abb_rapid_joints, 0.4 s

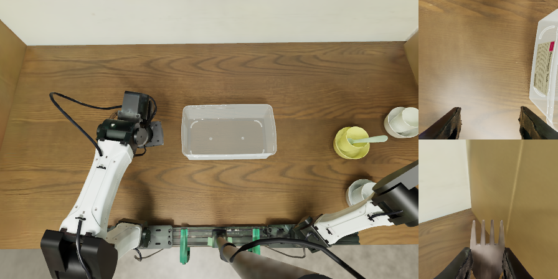R joints -53 115 89 9 -25 -9, 417 -688 269, 85 -44 -27, -46 -89 2, 24. L joints -9 78 64 -56 0 -14, 297 208 172, 33 -4 -94, 10 -99 8, 46. Camera 33 30 922, 32 0 -95, -1 -100 0
T_ROB_R: MoveAbsJ [-53.0,115.0,89.4,9.0,-24.6,-9.1], vmax, fine, tool0;
T_ROB_R: g_MoveTo 23.7;
T_ROB_L: MoveAbsJ [-9.1,78.0,64.0,-55.5,0.1,-14.1], vmax, fine, tool0;
T_ROB_L: g_MoveTo 45.6;

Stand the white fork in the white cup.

T_ROB_R: MoveAbsJ [-53.2,116.9,85.3,15.5,-24.1,-7.0], vmax, fine, tool0;
T_ROB_R: g_MoveTo 0.0;
T_ROB_L: g_MoveTo 45.9;
